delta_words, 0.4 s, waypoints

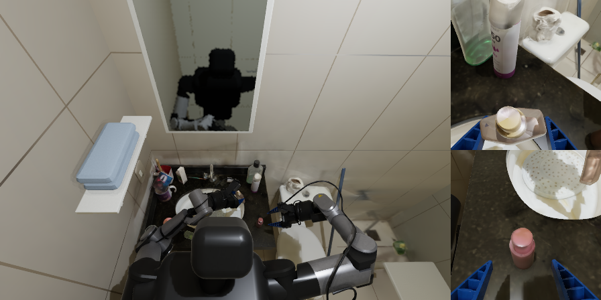R 249 1014 399, -77 63 4, 5 1 100, 55. L 90 979 508, 67 57 47, 63 -11 -77, 48. Camera 1114, 1 76 65, 100 -1 0

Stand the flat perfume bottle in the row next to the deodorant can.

R down 1 tipaway 0 open 1 L right 74 down 13 near 11 tipnear 1 cw 13 tipleft 5 close 43
